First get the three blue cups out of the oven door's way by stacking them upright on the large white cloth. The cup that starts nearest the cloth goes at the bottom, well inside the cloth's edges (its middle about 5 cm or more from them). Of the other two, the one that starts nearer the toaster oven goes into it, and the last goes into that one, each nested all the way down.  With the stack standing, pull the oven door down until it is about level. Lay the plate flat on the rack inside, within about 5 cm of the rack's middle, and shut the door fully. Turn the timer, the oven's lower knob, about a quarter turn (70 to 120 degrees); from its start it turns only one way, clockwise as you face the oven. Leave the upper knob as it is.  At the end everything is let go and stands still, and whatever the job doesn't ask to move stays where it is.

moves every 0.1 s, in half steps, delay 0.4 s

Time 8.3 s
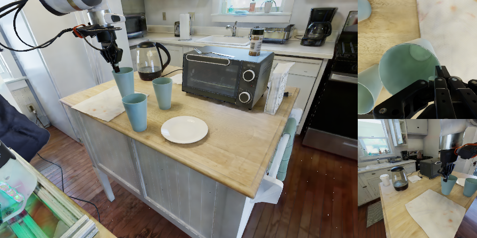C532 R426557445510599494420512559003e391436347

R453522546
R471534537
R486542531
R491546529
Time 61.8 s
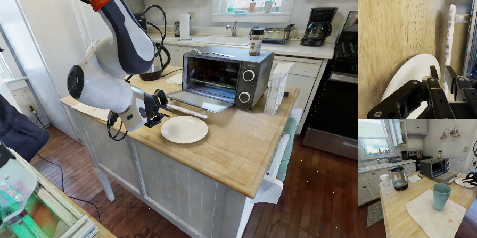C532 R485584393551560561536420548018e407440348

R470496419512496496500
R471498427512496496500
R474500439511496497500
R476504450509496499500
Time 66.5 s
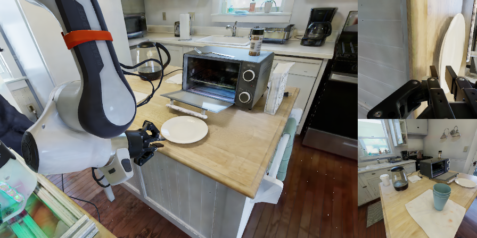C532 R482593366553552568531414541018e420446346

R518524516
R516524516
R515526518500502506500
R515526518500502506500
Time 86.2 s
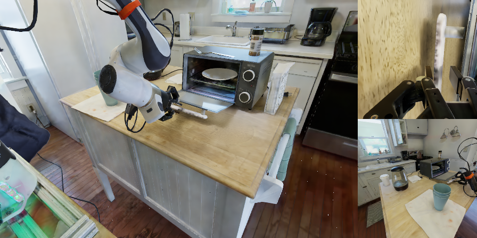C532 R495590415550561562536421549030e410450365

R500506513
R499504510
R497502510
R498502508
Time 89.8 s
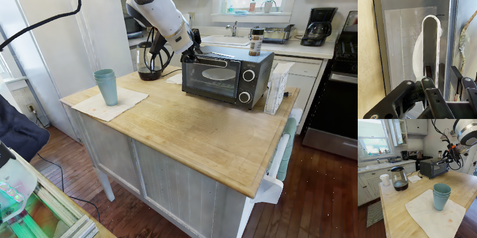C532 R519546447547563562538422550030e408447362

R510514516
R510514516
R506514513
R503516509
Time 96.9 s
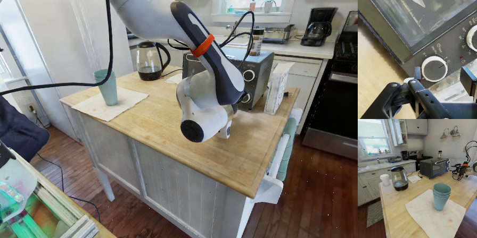C532 R558578414561512579551418473058e445477359

R530516518
R525516514
R522516511
R518516508
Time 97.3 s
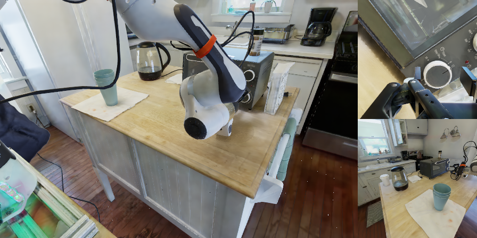C532 R560579418560513579552419473058e445479360

R517514506
R516512503
R516512503
R513510504
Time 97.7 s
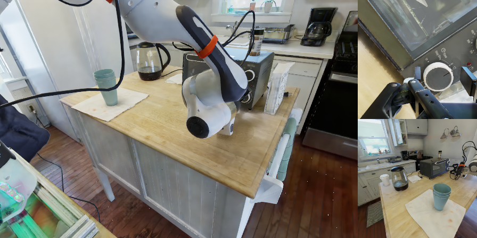C532 R561579419560513579551418474058e446480360

R507508504
R503506503
hold
hold
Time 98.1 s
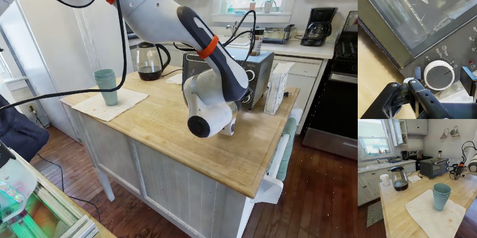C532 R562580419561514578552419474058e446481360

hold
hold
hold
hold
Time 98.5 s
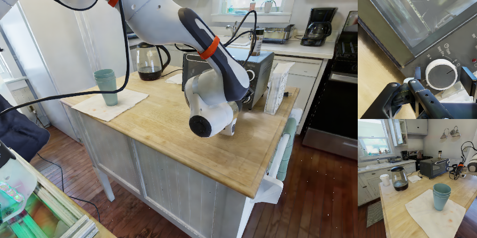C532 R563581420561515578553419474058e447482360

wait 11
R498496499500500500460
R498496499500500500460
R498496499500500500460
R498498499500500500460
R498498499500500500460
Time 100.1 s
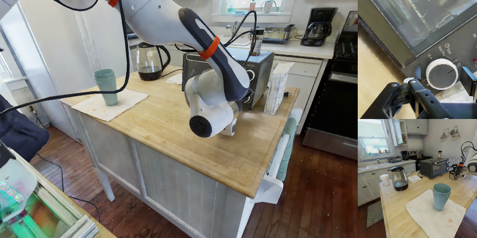C532 R563581420561515578553419474056e447482360

R498498499500500500460
R498498499500500500460
hold
hold
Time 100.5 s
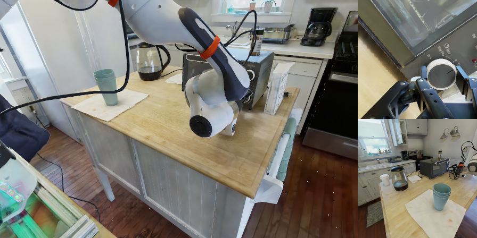C532 R563581420561515578553419474043e447482360

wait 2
R498498499517504520490
R498498499534508543490
R498498499556514573490
R498498499573518593490
R496500499583520605490
R496500501589522613490
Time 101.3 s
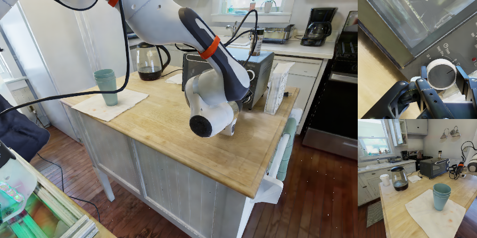C532 R563581420561515578559426468043e447482359

R496500501591522614490
R495500503590522616490
R493500502582518603490
R492498504571516591490e515496454
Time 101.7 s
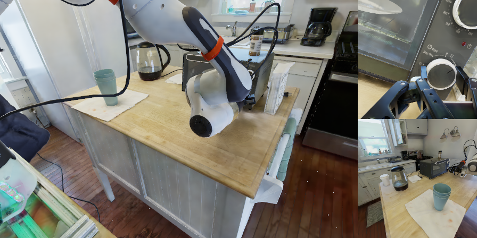C532 R564581419561515578579481442043e449481354

R492498504548510560490
R492498504527506534490
R492498504514502515490
R492496504508500509490
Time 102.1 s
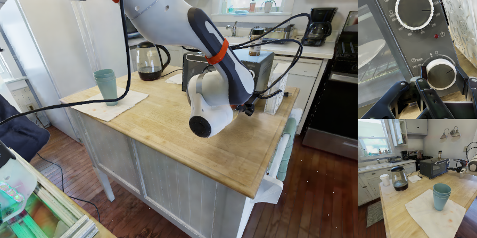C532 R564581419561515578564548440043e452481348

R492496504505500504490
R492496504
R492496504
R492496504
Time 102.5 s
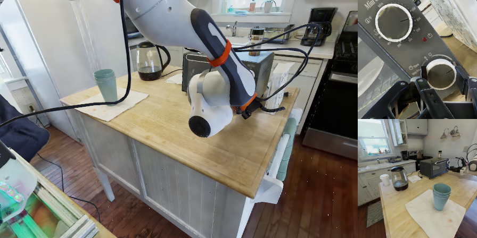C532 R564581419561515578555562444043e453481345

R492496504503500503516
R492496504503500503516
R492496504503500503516
R495498503503500503510
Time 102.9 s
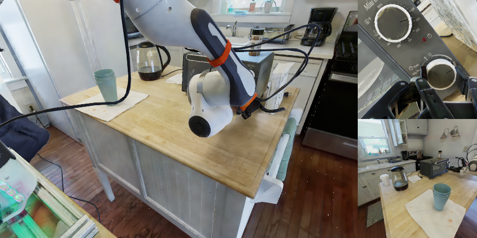C532 R564581419561515578555562444043e453480345

R497504495
R500506494
R501506496
R503504497
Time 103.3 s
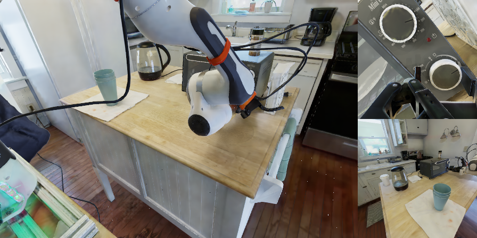C532 R563580420561515578555563445059e453480345

hold
hold
hold
hold
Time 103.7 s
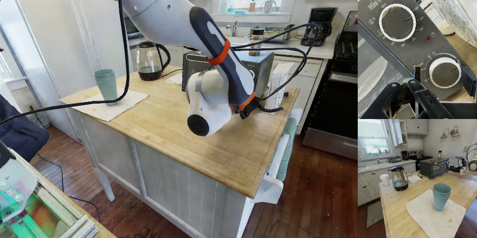C532 R563581420561515578554564445059e452480345

R483496480501500498530
R469490460501500498530
R463490452501500498528
R461480447499500497519
R461474451497500497509
R463472458
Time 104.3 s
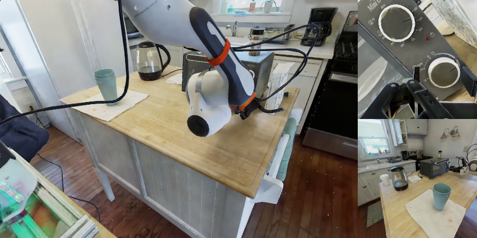C532 R562581418561515578554564446070e452479344

R467474466495500496500
R471476474496500494500
R476480477496500494500
R480484479496500494500
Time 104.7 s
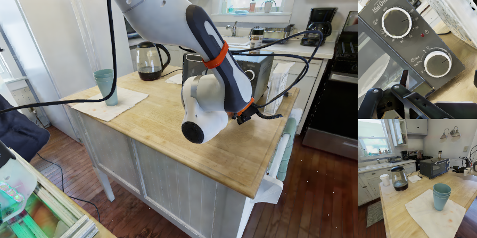C532 R557579411561514578553566447089e451475341

R482486477
R484486478
R485484476
R489486482
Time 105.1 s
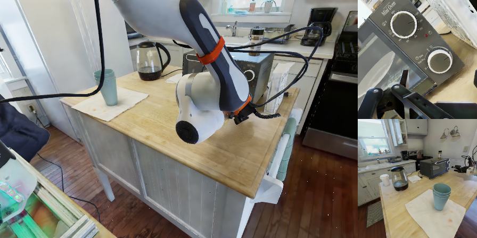C532 R554577408561515578553565446089e449471339

R494488485
R497490491
R498492493497500495500
R498494493
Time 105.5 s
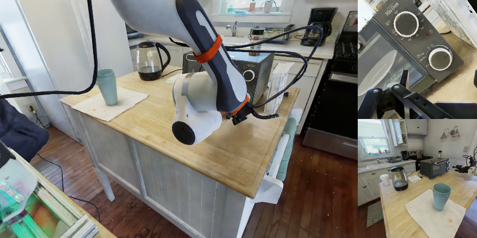C532 R552576406561515578553566446089e448469338

R501494492497500495500
R500494494
R499496496
hold
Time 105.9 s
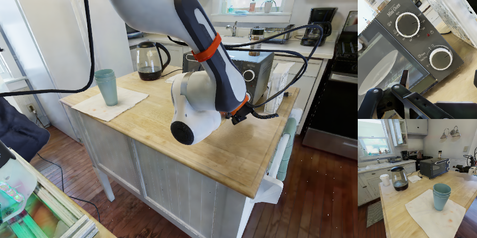C532 R552576406561514578553565446089e448468338

hold
hold
hold
hold
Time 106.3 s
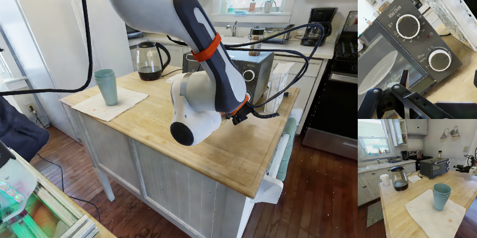C532 R552575405561514578555564446089e447467337

hold
hold
hold
hold
hold
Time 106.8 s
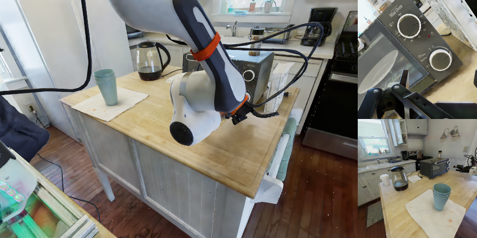C532 R551575405561514578555564446089e447467338

hold
hold
hold
hold
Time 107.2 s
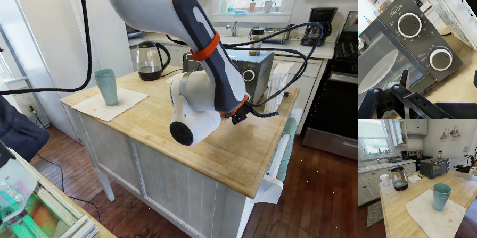C532 R551575405561514578555563446089e447467338

hold
hold
hold
hold
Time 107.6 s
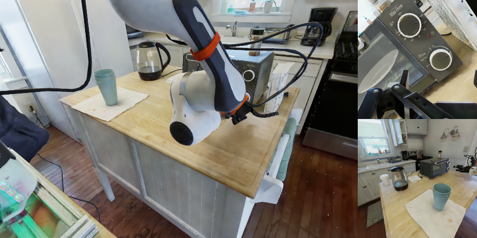C532 R551575405561514578555563446089e447467338

hold
hold
hold
hold
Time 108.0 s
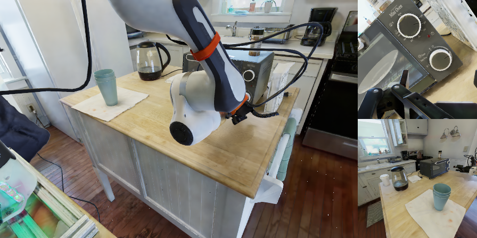C532 R551575405561514578555564446089e447467338

done
